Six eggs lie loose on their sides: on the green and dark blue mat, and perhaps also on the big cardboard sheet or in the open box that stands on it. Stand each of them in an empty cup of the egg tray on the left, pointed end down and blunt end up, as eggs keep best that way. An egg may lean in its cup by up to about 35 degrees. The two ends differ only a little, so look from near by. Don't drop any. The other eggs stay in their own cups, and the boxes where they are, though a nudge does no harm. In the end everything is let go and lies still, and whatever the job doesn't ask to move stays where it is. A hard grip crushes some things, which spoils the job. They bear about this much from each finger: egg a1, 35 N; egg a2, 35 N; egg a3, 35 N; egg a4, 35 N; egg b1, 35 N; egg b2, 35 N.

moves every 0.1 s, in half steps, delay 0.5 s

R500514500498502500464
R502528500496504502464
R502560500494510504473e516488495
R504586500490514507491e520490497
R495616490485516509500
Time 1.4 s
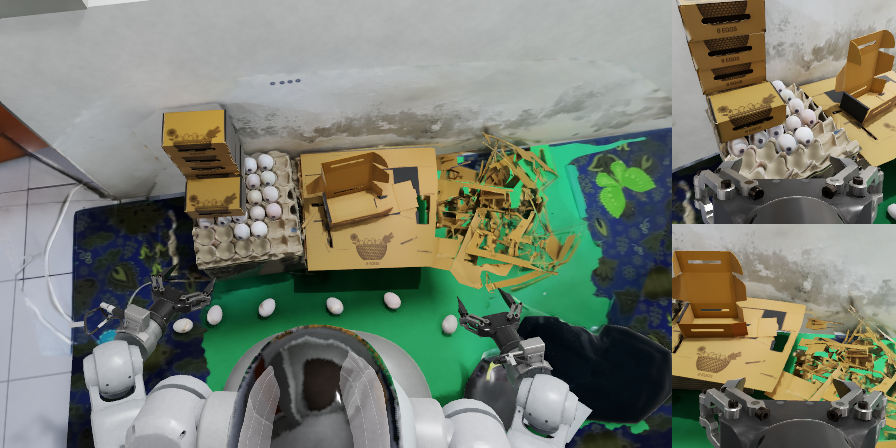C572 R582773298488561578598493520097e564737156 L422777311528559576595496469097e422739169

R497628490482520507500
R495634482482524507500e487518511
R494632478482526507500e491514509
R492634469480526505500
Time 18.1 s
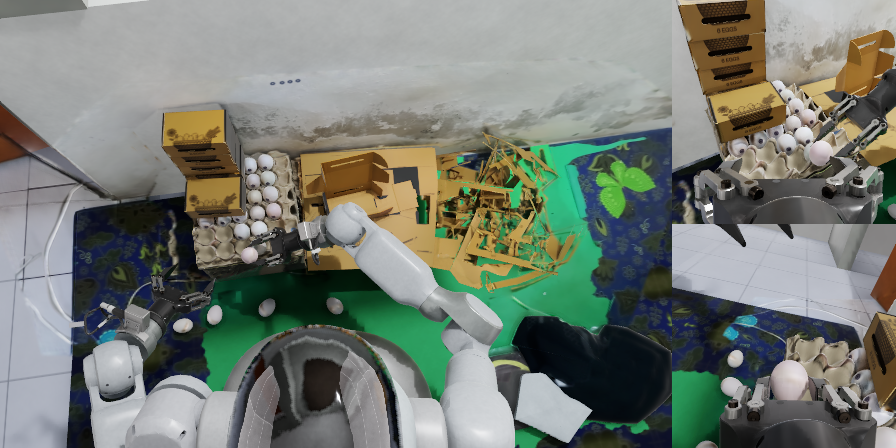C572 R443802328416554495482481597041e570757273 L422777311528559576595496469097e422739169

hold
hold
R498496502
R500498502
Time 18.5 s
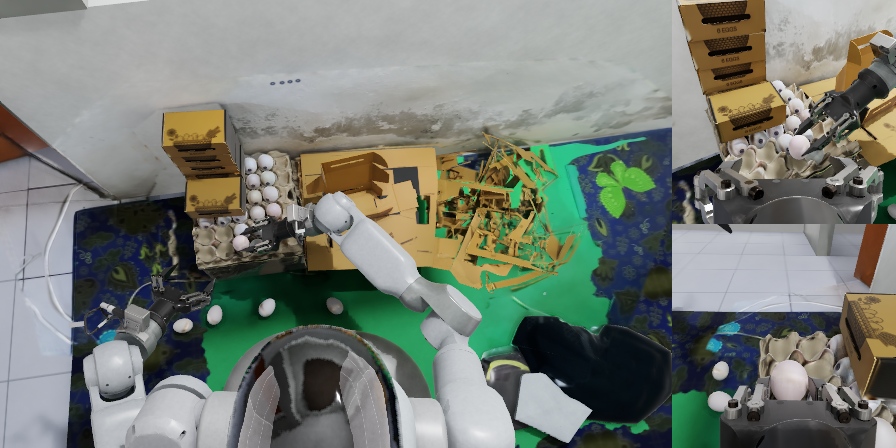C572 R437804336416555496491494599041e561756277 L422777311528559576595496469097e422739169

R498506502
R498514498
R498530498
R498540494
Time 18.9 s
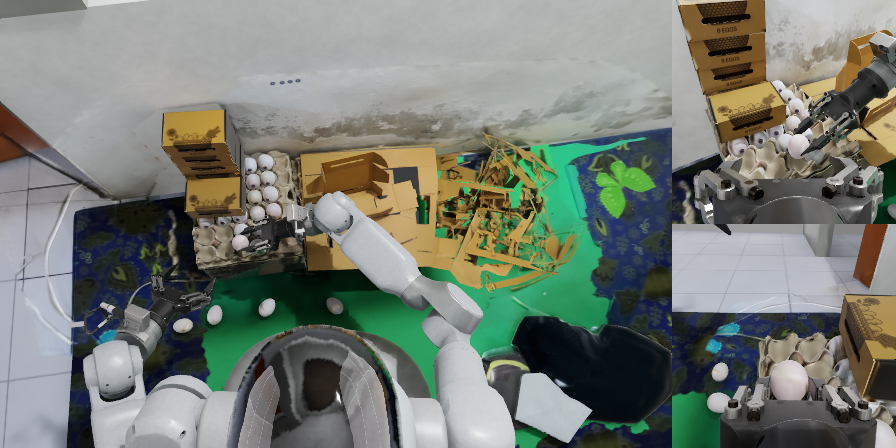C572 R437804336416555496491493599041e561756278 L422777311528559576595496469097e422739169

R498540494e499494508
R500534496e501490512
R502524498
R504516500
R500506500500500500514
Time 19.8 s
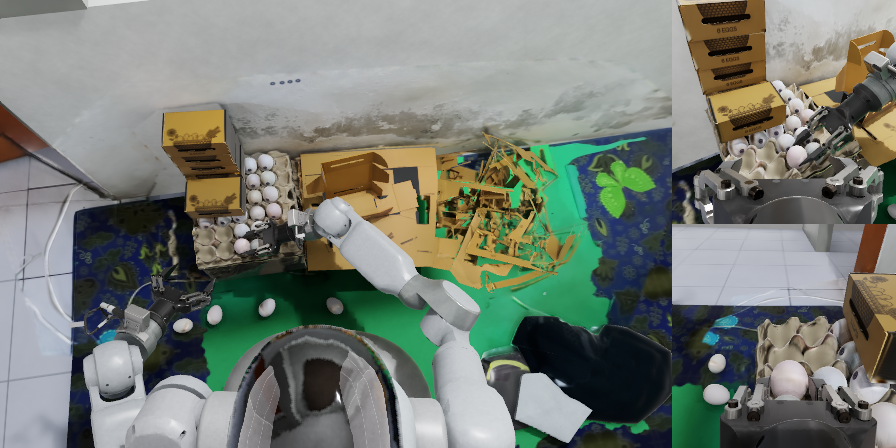C572 R437813336416555497492493599041e560755279 L422777311528559576595496469097e422739169

R504506500
hold
hold
hold
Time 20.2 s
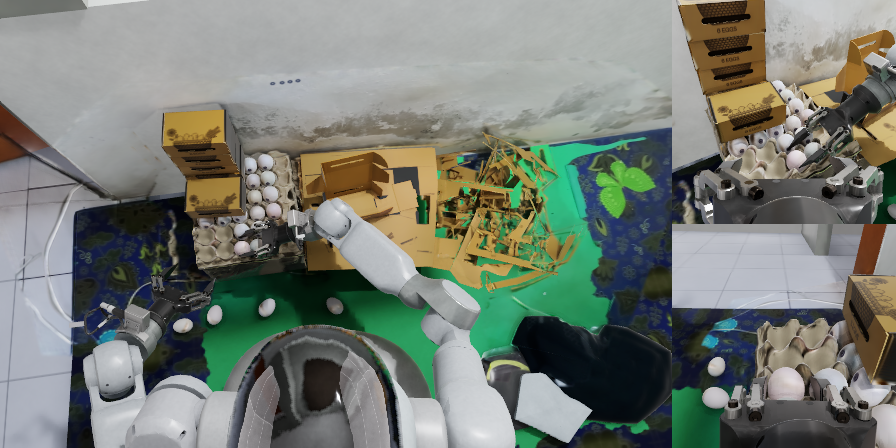C572 R436813336415553497492493599049e560755279 L422777311528559576595496469097e422739169

hold
hold
hold
hold
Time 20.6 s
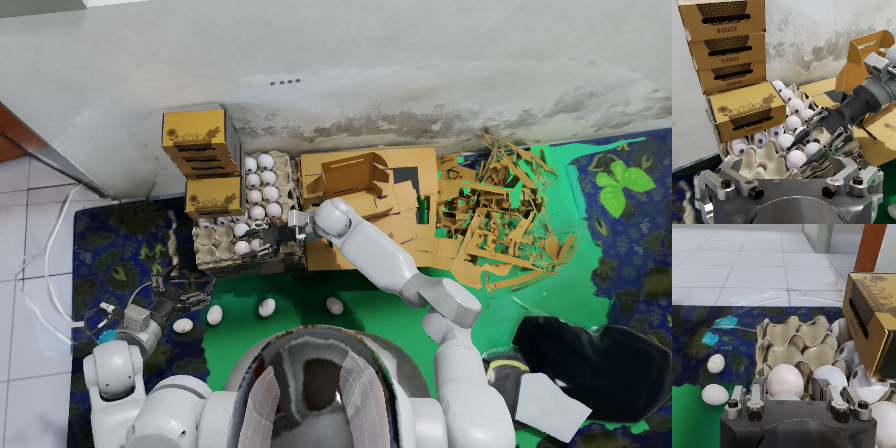C572 R437813336416554497492493599049e561754280 L422777311528559576595496469097e422739169

R506486502 L504514498500502500465
R512476503 L508530495498502498465
R526456504502504502500 L517566487494504496474e467470488
R536440503502510504500 L523592480494508496492e455464487
R576448492503520508512 L530622470492510497500
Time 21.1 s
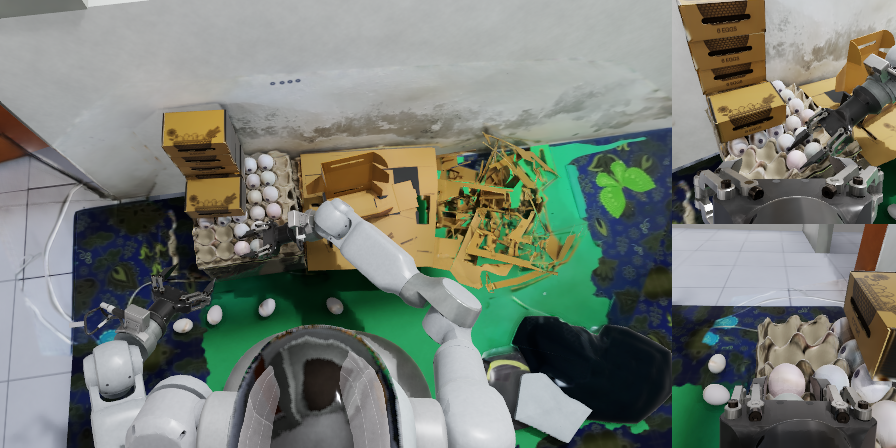C572 R437814335416554497492493599049e561754280 L422777311528559576595496469097e422739169

R607462480503528510512e621516407 L532632470490508497500
R632480470501532508509 L536636467490508495500e469498512
R634478470502530506500 L536632469494510496500e461502517
R634478468502530504500 L533638463492510499500
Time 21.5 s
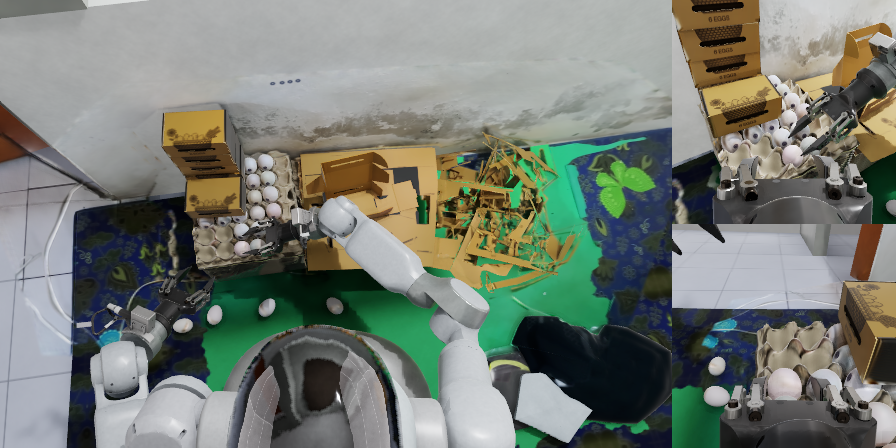C572 R440807336415553499494492600049e567754278 L424784310530559575594495466062e420737168

R636478468500532504500 L535638463492508497500
R636478466500532504500e584470367 L536634467492508497500
R634478466500532502500e575458368 L536636465492508499500e485532537
R630474468498532502500 L532620468494508498500e483528537
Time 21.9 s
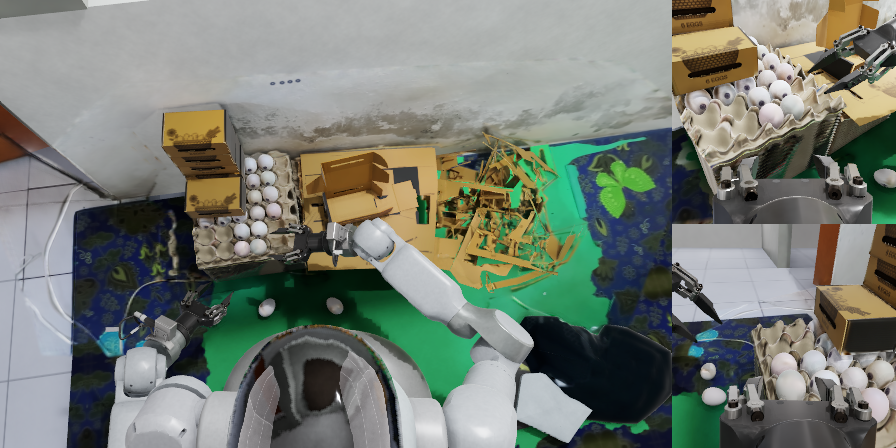C572 R461801332414548517514491599060e588756261 L431809305537561570591492460062e415736169

R632472468500532500500 L528612466492508499500
R634474468498532498500 L518580475494504500500
R632474464496532496500 L513552483
R632472466496532496500e554382422 L506526494e487504511
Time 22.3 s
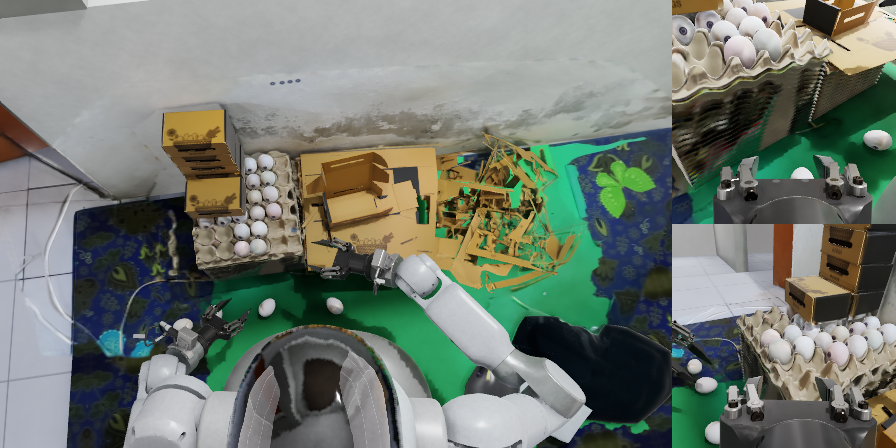C572 R487797326418545536537493593060e607750236 L438835299542563565588489454062e413741174

R628474463496532494500e550368440 L502510498e481498509
R628468469494534494500
R626466467493532492500
R622464465491532491500
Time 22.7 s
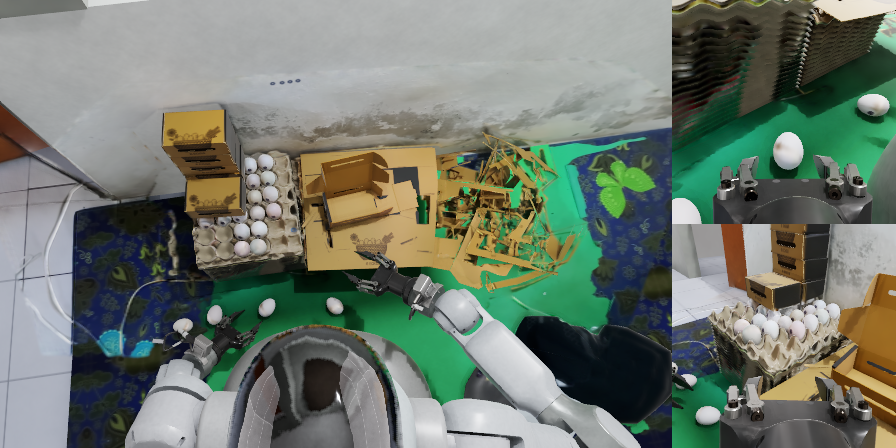C572 R513792319429545554559495581060e621734215 L443853294545565561586487451062e411746180

R611466460489528489500
R630474442483534485500e458292662
R639480432481536483500e449344570 Le484496505
R614474439485534489500 Le482496505
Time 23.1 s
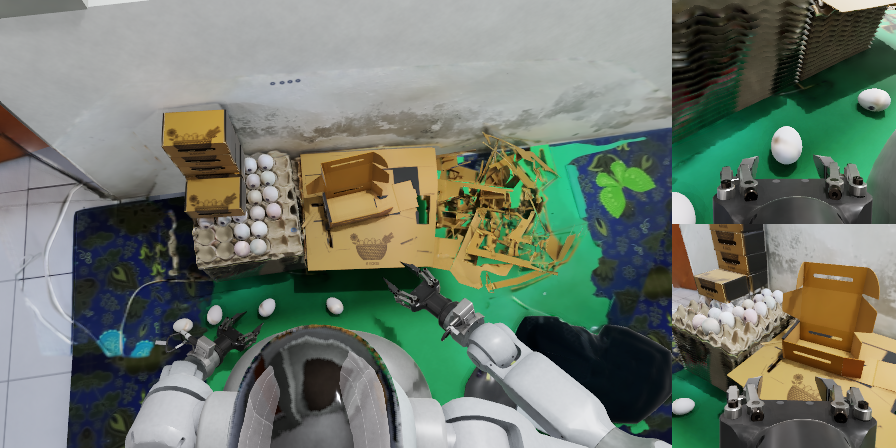C572 R540787313447549569579498562060e631704209 L444856293545566561586486451062e410746181

R596474449489530493500
R565480463494520494500e478448480
R544488475494514494500e491468459
R519496487496508498500
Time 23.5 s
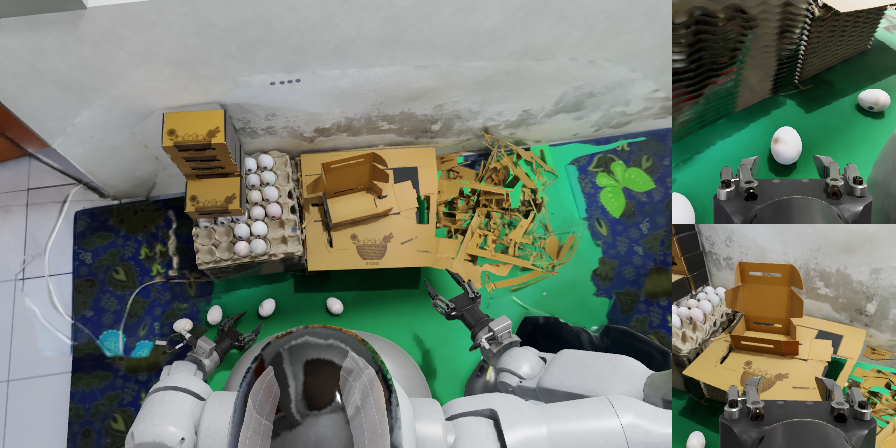C572 R564779307468555578591496540060e632661240 L444856293545565561586486451062e410746181

R501500492
R496502496
R496502498
hold
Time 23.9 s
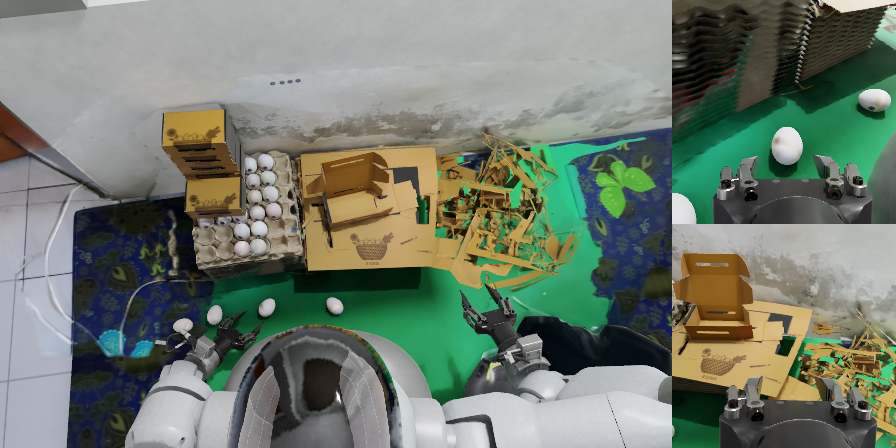C572 R581773300486560579597493522060e626646241 L444856293545566561586487451062e408746182

hold
hold
hold
L506508506500504500500
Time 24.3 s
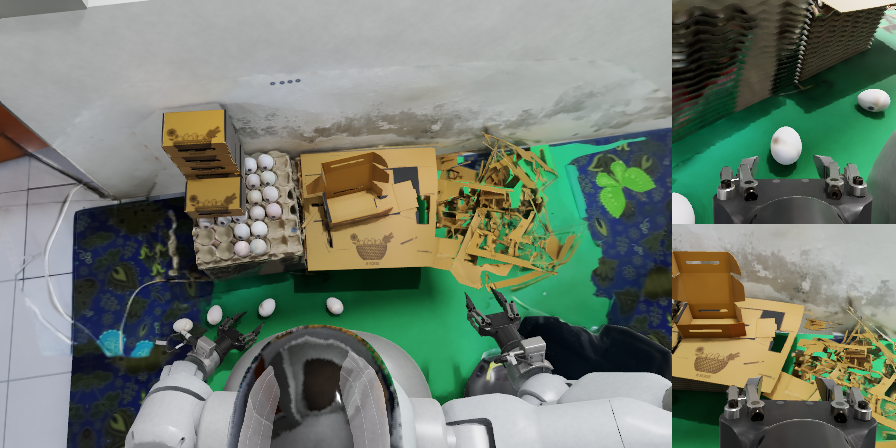C572 R583773299488561578598493520060e625644238 L444856293545565561586486451062e408746182

L513514513
L522526526500504500500
L529536534
L528536532
L524532526
L515522517
L511514511
L506506506500502500494e491504513
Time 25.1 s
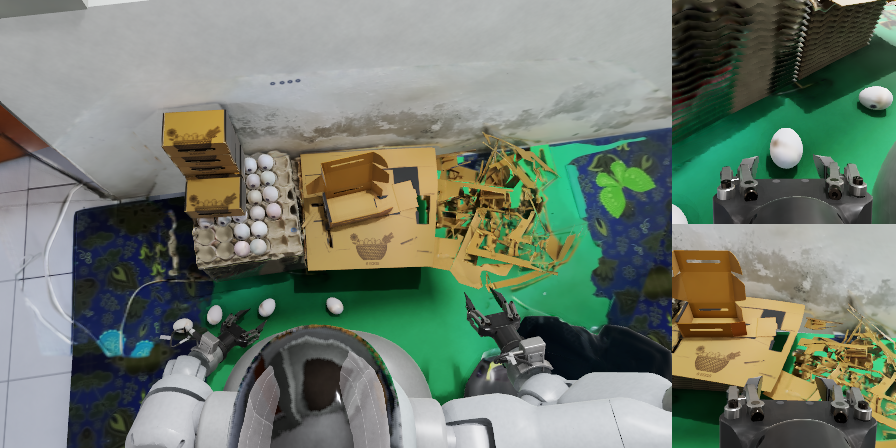C572 R583773298488561578598493520060e625645238 L447859297546566560585487449062e408749186

L504502504500502498494e489500509
L500500504500500500487
L500500504500500500487
L502498504500500500487
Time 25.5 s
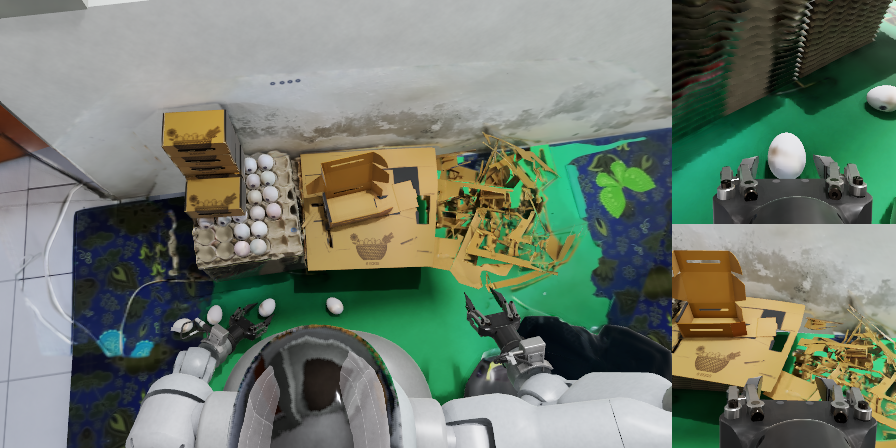C572 R582773298488561578598493520060e625645238 L450865301546566559585486449062e410754191

L502498502500500500487
L502500502500500500491
L502500502502500500494
L502500502500500500494
